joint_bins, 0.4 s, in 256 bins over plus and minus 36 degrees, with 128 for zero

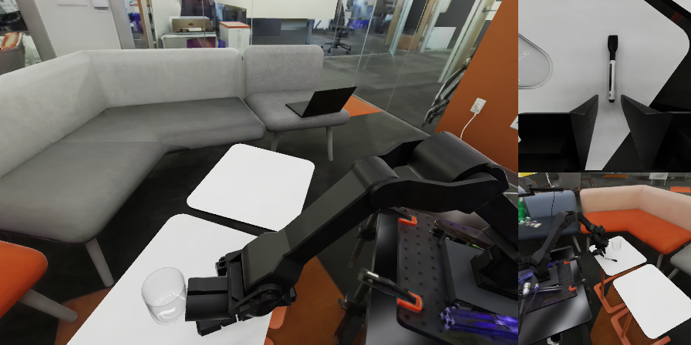R joints 31 147 93 -31 24 75, 425 179 36, 29 -29 -91, -71 -70 0, 33. Camera 312 417 574, 29 -74 -60, -91 -40 6

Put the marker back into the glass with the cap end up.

85 150 190 87 89 87 99
